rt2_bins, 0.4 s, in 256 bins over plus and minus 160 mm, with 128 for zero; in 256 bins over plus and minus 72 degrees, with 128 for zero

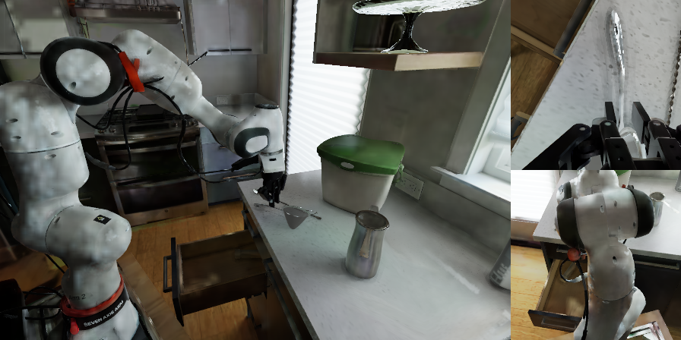R 553 -70 56, 12 0 -99, 99 10 12, 23. Camera 2 -576 546, 61 66 -44, 73 -68 -1

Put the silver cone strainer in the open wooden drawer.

0 129 128 119 128 128 128 190
